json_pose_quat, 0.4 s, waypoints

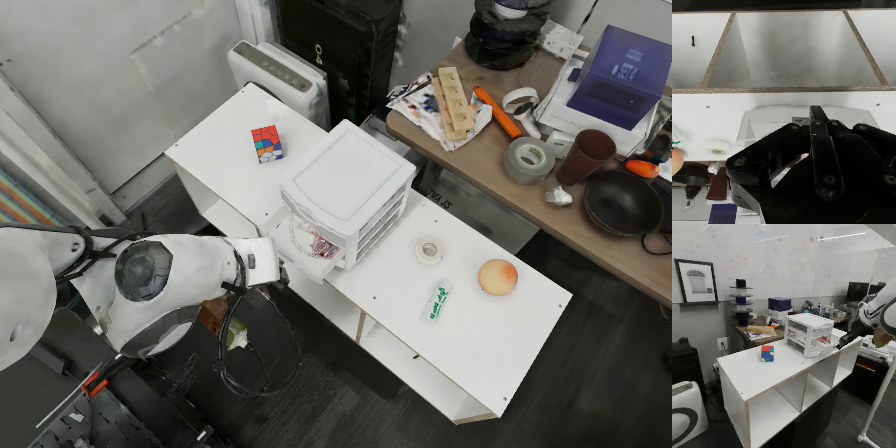R 517 -3 391, 48 0 -88, 1 100 0, 0. Camera 359 -278 1142, 35 29 -89, 64 -76 0
{"arm": {"position": [0.517, -0.003, 0.391], "rotation": [0.248, 0.004, 0.969, 0.001], "gripper": 0.000}}

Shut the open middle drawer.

{"arm": {"position": [0.589, -0.003, 0.389], "rotation": [0.250, 0.004, 0.968, 0.000]}}
